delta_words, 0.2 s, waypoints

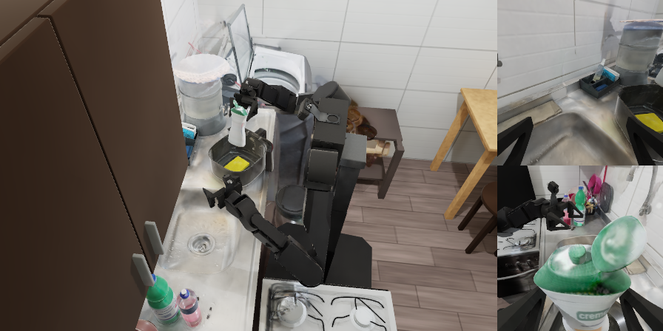R -40 984 1219, -34 31 -89, -94 -3 35, 75. L -126 1072 920, -65 9 76, 76 -1 65, 99. Base. Camera 1470, 0 73 69, 100 0 0

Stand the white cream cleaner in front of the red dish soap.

R left 4 down 1 near 26 ccw 6 close 41 L right 7 up 7 away 27 cw 8 open 1 B500500500
